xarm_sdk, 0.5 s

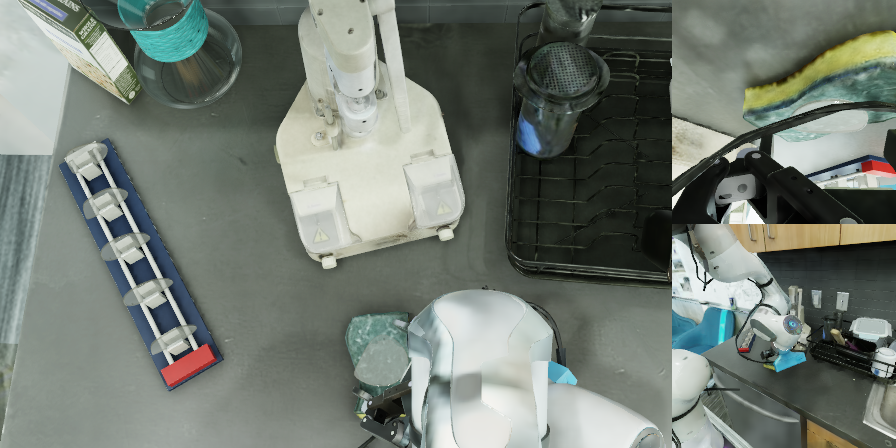R 444 31 42, 33 58 -74, -87 50 0, 82. Camera 323 -10 888, 31 11 -95, 3 -99 -10
arm.set_servo_cartesian([443.6, 31.2, 42.1, 180.0, 42.1, -120.0])
arm.set_gripper_position(777)

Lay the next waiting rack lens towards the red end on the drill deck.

arm.set_servo_cartesian([458.2, 56.8, 94.7, 167.8, 40.2, -135.4])
arm.set_gripper_position(834)
